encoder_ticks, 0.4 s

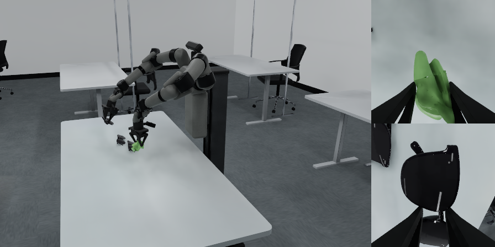R joints -63 63 -78 -86 -5 6 -40, 526 -343 123, 31 3 -95, 94 13 31, 29. L joints -72 47 -90 -109 -25 -4 -60, 398 95 113, 1 0 -100, -46 89 0, 43. Torso joints 619. Base. Camera 680 1759 840, -30 -89 -34, -95 32 0
1334,2762,1165,1071,1996,2121,1598,29,1234,2588,1022,809,1768,2007,1361,43,619,0,0,2048

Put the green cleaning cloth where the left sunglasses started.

1334,2762,1165,1071,1996,2121,1598,24,1256,2562,1077,921,1771,1923,1360,38,619,0,0,2048
